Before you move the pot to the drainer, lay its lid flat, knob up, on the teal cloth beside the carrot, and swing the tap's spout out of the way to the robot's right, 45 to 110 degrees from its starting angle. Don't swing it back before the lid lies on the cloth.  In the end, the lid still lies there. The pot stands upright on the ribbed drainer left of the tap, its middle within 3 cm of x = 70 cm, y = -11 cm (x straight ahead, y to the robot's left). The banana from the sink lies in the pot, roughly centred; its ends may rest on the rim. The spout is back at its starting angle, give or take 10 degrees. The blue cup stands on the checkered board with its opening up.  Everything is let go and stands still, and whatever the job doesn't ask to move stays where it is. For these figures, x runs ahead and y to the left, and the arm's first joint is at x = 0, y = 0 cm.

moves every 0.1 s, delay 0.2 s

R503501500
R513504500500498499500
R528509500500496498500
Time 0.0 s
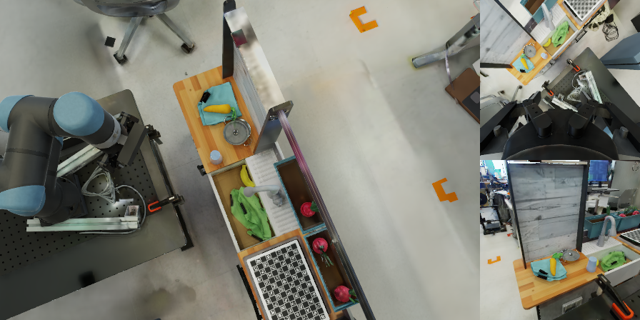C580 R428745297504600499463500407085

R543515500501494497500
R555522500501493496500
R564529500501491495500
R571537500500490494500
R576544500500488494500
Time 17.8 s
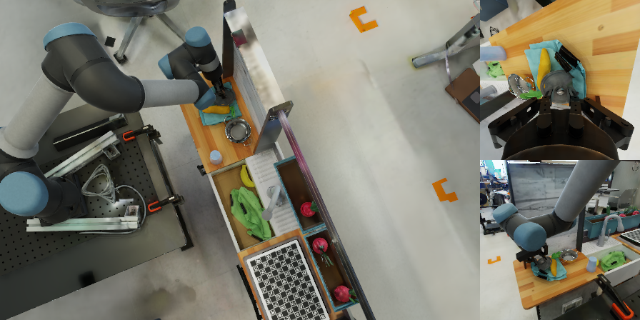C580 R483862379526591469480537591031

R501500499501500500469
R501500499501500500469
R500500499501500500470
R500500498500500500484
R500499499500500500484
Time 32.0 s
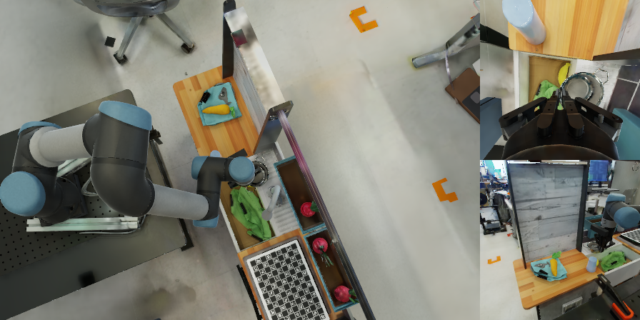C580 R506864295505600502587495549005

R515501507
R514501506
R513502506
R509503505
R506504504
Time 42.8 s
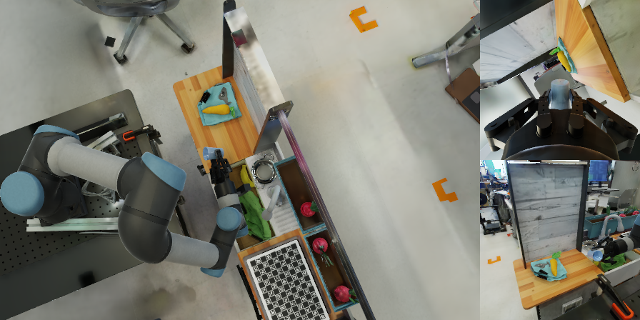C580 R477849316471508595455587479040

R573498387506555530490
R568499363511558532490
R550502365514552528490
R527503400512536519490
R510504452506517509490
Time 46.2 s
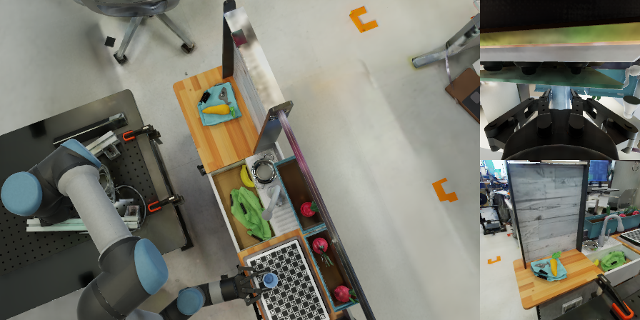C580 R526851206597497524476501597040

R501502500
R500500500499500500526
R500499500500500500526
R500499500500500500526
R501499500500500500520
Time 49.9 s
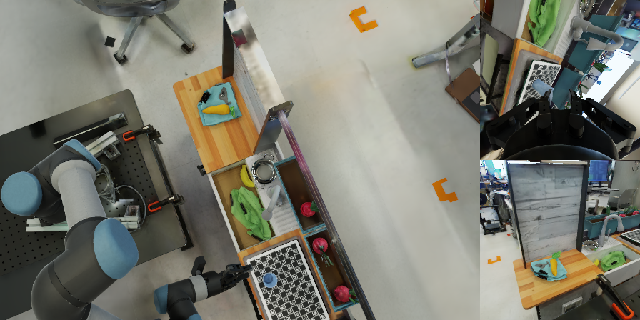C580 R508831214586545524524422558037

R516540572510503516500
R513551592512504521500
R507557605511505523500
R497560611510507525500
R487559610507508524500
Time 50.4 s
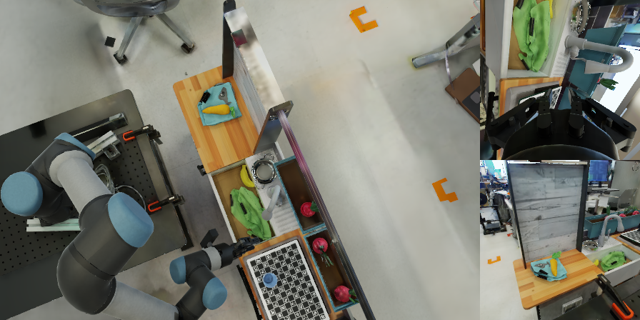C580 R513845241576559527543423547037

R477555603504509522500
R472549592502508519500
R470541577500508515500
R473531557499506511500
R481520535499504507500
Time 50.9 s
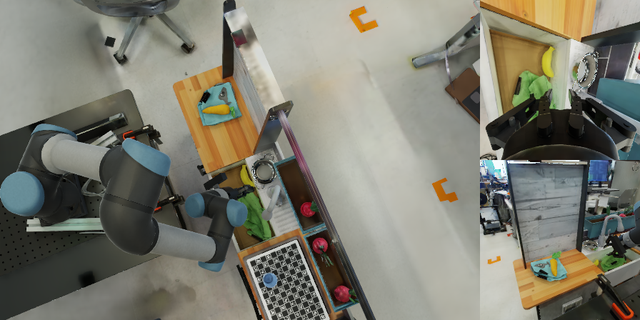C580 R505870291555580523573441533037

R489511515500502504500
R495506504
R497504500
R497504500
R497504500
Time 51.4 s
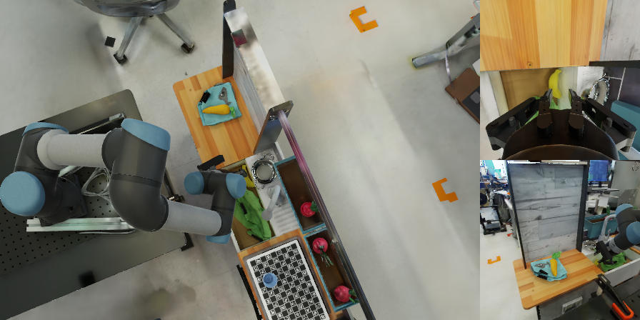C580 R501874299551584520578445531037

R497504500
R498503500
hold
hold
hold
hold
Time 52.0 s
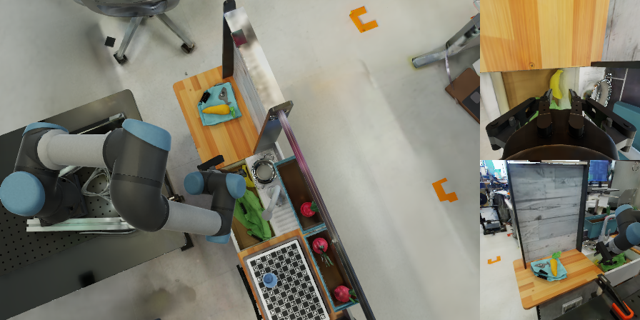C580 R500875299550584520578446531037

R502505500500498500500
R504511499
R506515499500496500500
R506515499500497500500
R505515500
R504515500
R504515501
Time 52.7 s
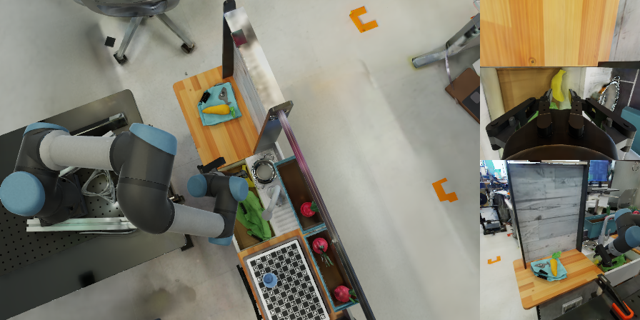C580 R502880299549584522577446534037

R504515501
R503509501
R504508501
R505508502
R505508502
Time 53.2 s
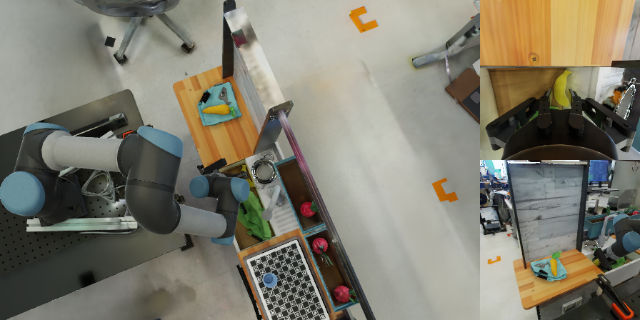C580 R503887299549584522577446534037

R503506502
R503505502
R503504502
R502501501
R502499501500500499464
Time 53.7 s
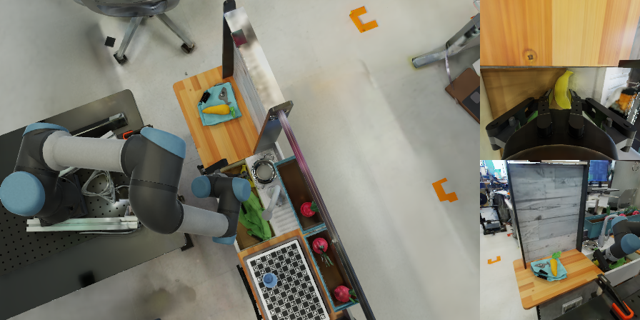C580 R504890300549584522577446534037

R501499501500500499464
R501499501500499500465
R500498500500499500473
R501499500500499500475
R498496500500500499476
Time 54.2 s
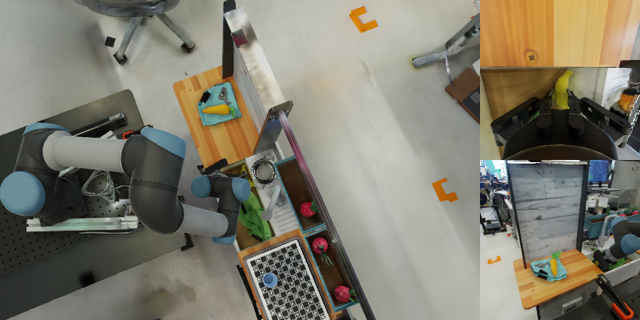C580 R504890300549584522577446534025

R501497500500500499476
R499497500500500500476
R502498499
R502498499
R502498500
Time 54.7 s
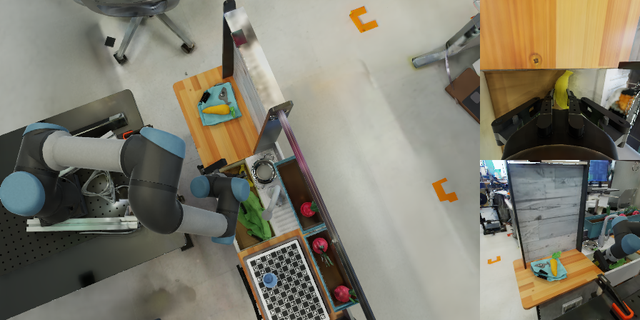C580 R503889300549584523577446534024

R502498500
R501493499
R500487497
R499483497
R499482496
R498482497
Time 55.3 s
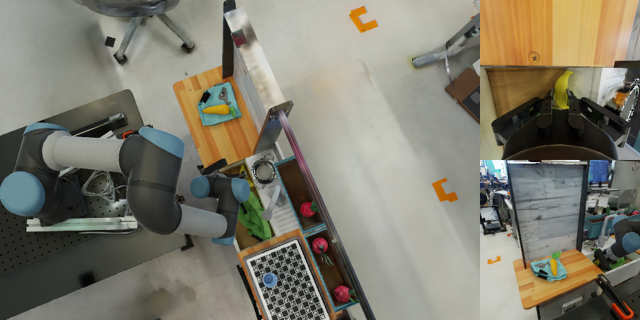C580 R503887299549584523577446535024

R498482496
R499487498
R501493499
R501497500
R501498500
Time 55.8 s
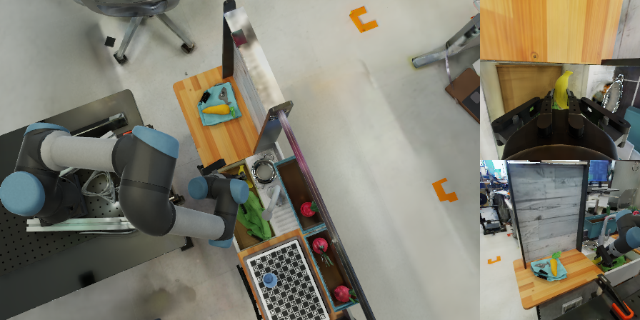C580 R502881298549584523577446535024

R501498500
R501498500
R501498500
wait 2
R502484499499501501490
R503451498498503505490
R502419498496504509490
R500423499496503508490
R499457500498502504490
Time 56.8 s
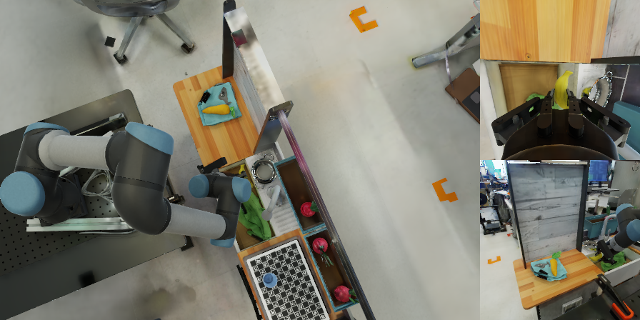C580 R502871297546586520579449534024

R500488500
hold
hold
hold
hold
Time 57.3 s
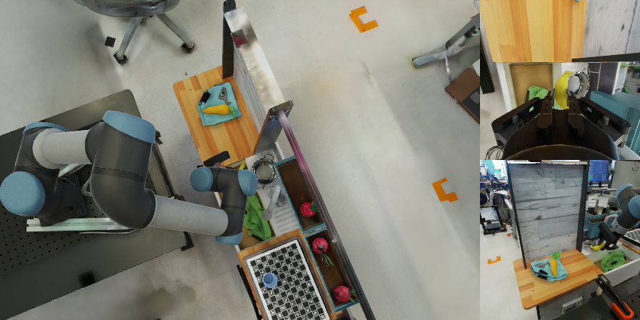C580 R502855297542589517583454533024

R505501502
R510501503
R514502504
R514502504
R514503505
R514504505
R513504505
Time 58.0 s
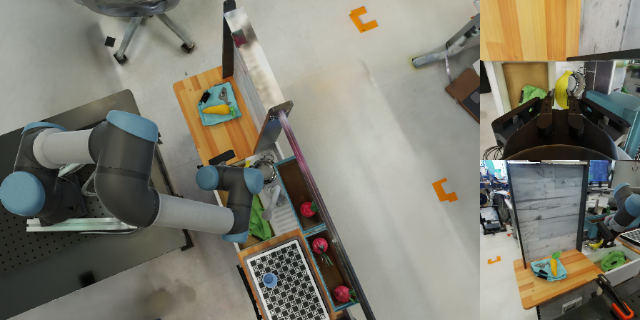C580 R508855298543589517582454533024

R513504505
R513504505
R513505505
R513505505
R513505506
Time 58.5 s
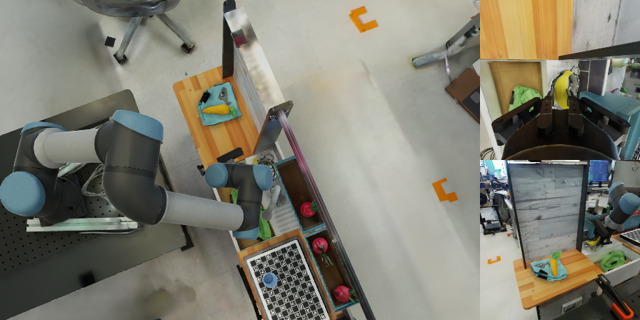C580 R514855300543589517582454533024

R513507506
R512508505
R509512504
R506514503
R503514502
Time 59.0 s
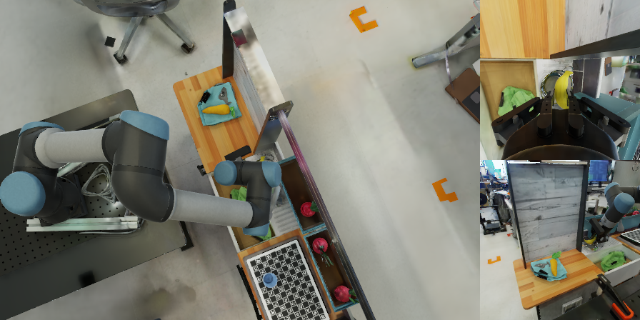C580 R521856302543589517582454533024

R501512502
R500508501
R499506501
R499504501500500501514
R498504501500500501512
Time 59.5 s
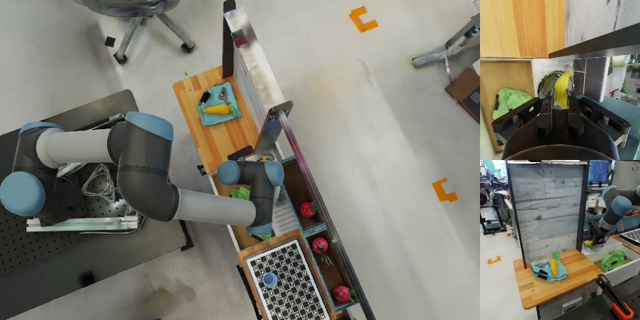C580 R523859303543589517582454533024

R498504501500500501512
R498504500500500500506
R497498500
R496491499
R496485498500500500493
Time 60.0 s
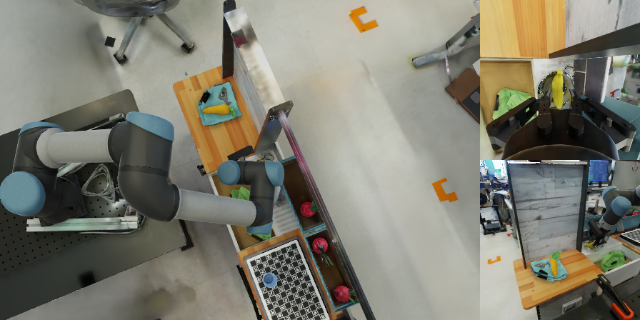C580 R522860303542589517583454533036

R496483497500500500493
R496483496500500500479
R496482496500500500485
R497482495500500500472
R497482495500500500485
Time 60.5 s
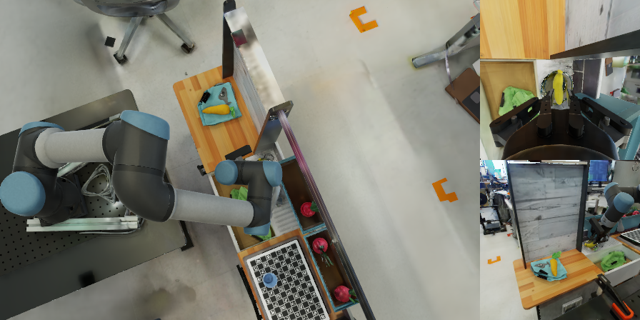C580 R520855302542589517583455533021

R498487496500499500487
R499492498
R501496499
R501496499
R501496499
